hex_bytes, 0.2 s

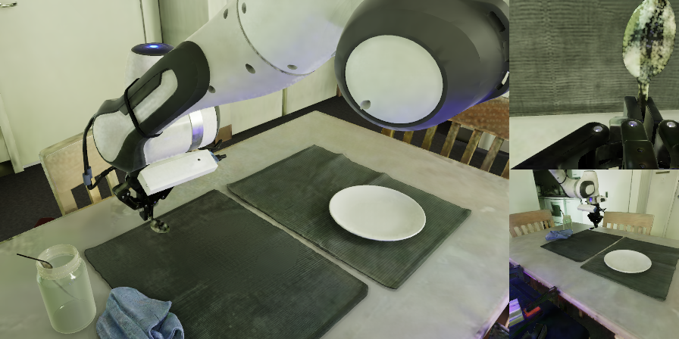R -212 507 701, -18 98 13, -75 -5 -66, 8. Camera 565, 0 50 86, 100 0 0

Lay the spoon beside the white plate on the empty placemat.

8038018027F6801808FEB
